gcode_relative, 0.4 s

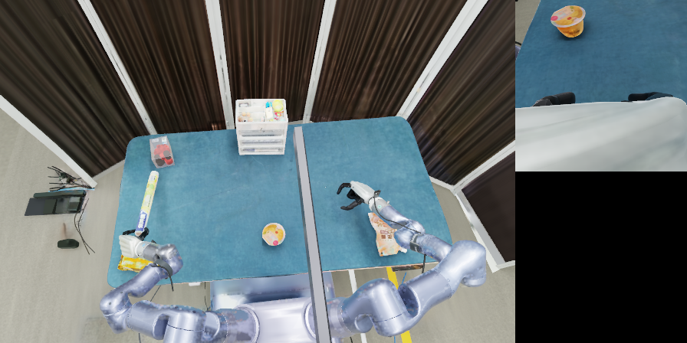R 409 -297 114, -7 78 -63, 99 -1 -12, 58, tips -4 87 124, -14 135 140, -22 84 85, -38 77 76, -54 79 68. L 374 500 74, 79 -15 -59, 3 98 -21, 36, tips -6 90 117, 8 121 141, 19 82 84, 32 76 70, 49 80 63. Camera -8 56 1256, 45 -3 -89, -9 -100 -1

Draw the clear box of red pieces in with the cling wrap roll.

T1 G91 G1 X0.0 Y0.0 Z0.0 A0.0 B0.0 C0.0 S64.9
T2 G91 G1 X8.3 Y18.4 Z-0.8 A-0.3 B-0.3 C3.6 S0.0
